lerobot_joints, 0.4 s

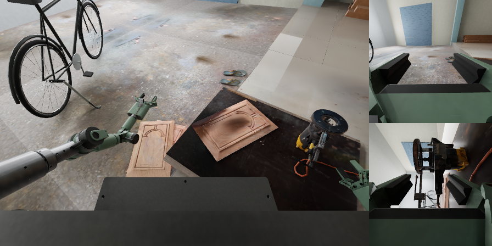R joints 64 -71 -53 -46 -21 -70 140, 404 -731 175, 99 14 -1, -1 -1 -100, 64. L joints 34 97 -137 10 38 -44 4, 890 230 165, 94 -34 0, -34 -94 0, 75. Torso joints 10. Base. Camera 106 1 868, 62 0 -79, 0 -100 0
{"right_j1.pos": 63.5, "right_j2.pos": -70.9, "right_j3.pos": -53.2, "right_j4.pos": -46.2, "right_j5.pos": -20.5, "right_j6.pos": -70.2, "right_j7.pos": 139.9, "right_grip.pos": 85, "left_j1.pos": 33.6, "left_j2.pos": 96.8, "left_j3.pos": -136.8, "left_j4.pos": 10.2, "left_j5.pos": 38.4, "left_j6.pos": -44.4, "left_j7.pos": 4.3, "left_grip.pos": 100, "t1.pos": 9.7, "forward.pos": 0.0, "left.pos": 0.0, "turn_left.pos": 0.0}

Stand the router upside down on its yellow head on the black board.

{"done": true}
